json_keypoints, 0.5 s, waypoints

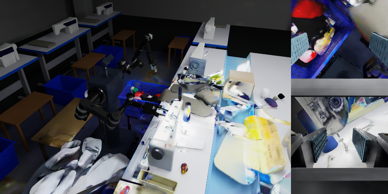R 615 -10 83, 100 -2 -7, -5 -88 -48, 41. L 343 496 202, 30 0 -95, 62 -76 20, 84. Base. Camera 961 -1485 1285, -28 78 -56, 94 34 0
{"right": {"points": [495.2, -7.7, 90.8, 616.4, 16.6, 97.6, 613.4, -36.8, 68.2]}, "left": {"points": [307.2, 496.0, 317.0, 375.5, 456.1, 212.7, 310.5, 535.2, 192.2]}, "base": [0.0, 0.0, 0.000]}

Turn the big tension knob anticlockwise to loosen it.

{"right": {"points": [480.5, -22.9, 119.9, 601.2, -3.0, 141.8, 599.7, -48.7, 95.9]}, "left": {"points": [307.2, 496.2, 317.1, 375.3, 456.3, 212.7, 310.3, 535.3, 192.2]}}
